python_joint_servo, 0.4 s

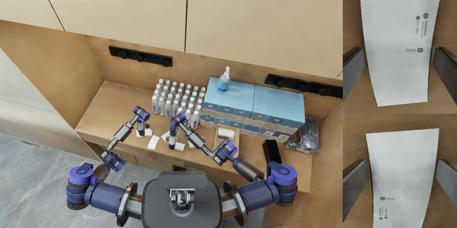R joints 148 -105 -114 -41 15 98 -36, 459 31 33, 0 0 -100, 98 -19 0, 60. L joints 44 85 -60 -63 -27 101 46, 572 267 33, 0 0 -100, -100 -7 0, 61. Camera -180 23 1462, 54 1 -84, -1 -100 -2
right.servo_j([2.585, -1.829, -1.993, -0.717, 0.254, 1.705, -0.627])
right.gripper.move(0.060)
left.servo_j([0.765, 1.476, -1.049, -1.092, -0.471, 1.759, 0.804])
left.gripper.move(0.061)

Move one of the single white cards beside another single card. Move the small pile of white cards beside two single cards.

right.servo_j([2.577, -1.832, -1.993, -0.696, 0.250, 1.680, -0.627])
right.gripper.move(0.049)
left.servo_j([0.760, 1.491, -1.039, -1.060, -0.468, 1.737, 0.809])
left.gripper.move(0.050)
